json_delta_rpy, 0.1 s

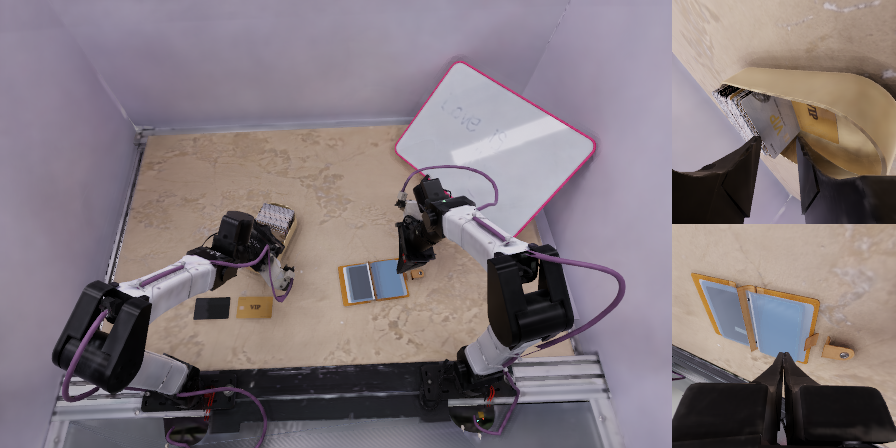R 259 -182 50, 6 38 -92, 11 -92 -37, 0. L 353 151 55, 50 -39 -77, -55 55 -63, 38. Camera -86 -27 938, 47 0 -88, -4 -100 -2

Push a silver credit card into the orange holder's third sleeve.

{"left": {"position": {"x": 1.8, "y": 0.4, "z": 2.0}, "rotation": {"roll": 0.0, "pitch": 0.0, "yaw": 0.5}, "grip": 0.33}}
